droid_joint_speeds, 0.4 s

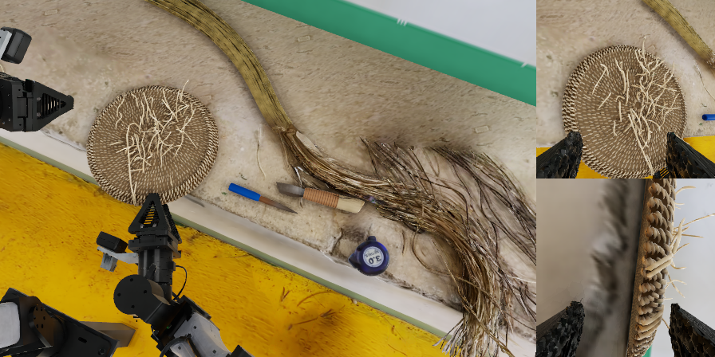R joints 77 163 104 53 49 -88, 268 267 -4, 88 46 -6, 3 8 100, 56. L joints 36 83 67 -51 38 21, 321 422 176, 61 -32 -73, -4 -93 37, 55. Camera 153 2 749, 30 13 -94, 40 -92 0

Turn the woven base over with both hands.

[-0.04, 0.08, 0.18, -0.11, -0.04, -0.01, 0.40, 0.00, 0.00, 0.00, 0.00, 0.00, 0.00, 0.41]
